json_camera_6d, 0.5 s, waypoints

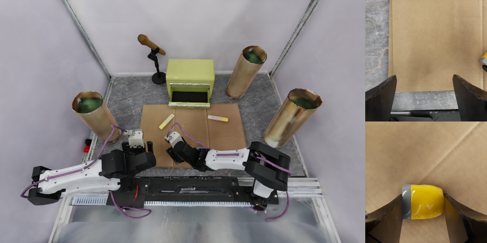R -32 158 853, -53 -15 84, 70 -63 33, 52. L -185 143 766, 3 -35 94, 100 -2 -4, 75. Camera 853, -3 -49 -87
{"right": {"position": [-0.032, 0.158, 0.853], "rotation": [-0.477, -0.763, -0.436, 0.705, -0.628, 0.330], "gripper": 0.052}, "left": {"position": [-0.185, 0.143, 0.766], "rotation": [-0.033, -0.936, -0.350, 0.999, -0.021, -0.038], "gripper": 0.075}}

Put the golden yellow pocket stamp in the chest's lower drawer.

{"right": {"position": [-0.028, 0.160, 0.855], "rotation": [-0.481, -0.768, -0.422, 0.711, -0.624, 0.325], "gripper": 0.046}, "left": {"position": [-0.185, 0.143, 0.766], "rotation": [-0.032, -0.936, -0.349, 0.999, -0.020, -0.036], "gripper": 0.075}}
